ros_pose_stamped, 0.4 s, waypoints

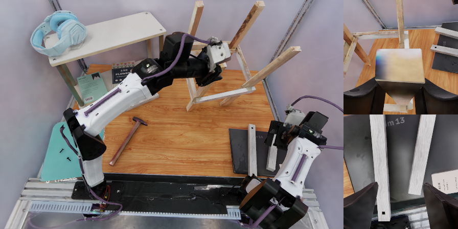R 184 -423 147, 55 -14 -83, -24 -97 0, 69. L 302 -137 413, 34 -92 -21, -90 -25 -35, 31. Camera -173 15 846, 57 -1 -82, 3 -100 3
right_pose: {position: {x: 0.1843, y: -0.4233, z: 0.1471}, orientation: {x: 0.949, y: -0.118, z: 0.292, w: 0.035}}
right_gripper: {position: 0.0685}
left_pose: {position: {x: 0.3024, y: -0.1367, z: 0.4130}, orientation: {x: 0.546, y: -0.554, z: 0.572, w: 0.260}}
left_gripper: {position: 0.0307}

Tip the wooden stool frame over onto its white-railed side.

right_pose: {position: {x: 0.1844, y: -0.4234, z: 0.1473}, orientation: {x: 0.948, y: -0.118, z: 0.292, w: 0.036}}
right_gripper: {position: 0.0677}
left_pose: {position: {x: 0.2858, y: -0.0900, z: 0.3821}, orientation: {x: 0.392, y: -0.684, z: 0.549, w: 0.276}}
left_gripper: {position: 0.0000}
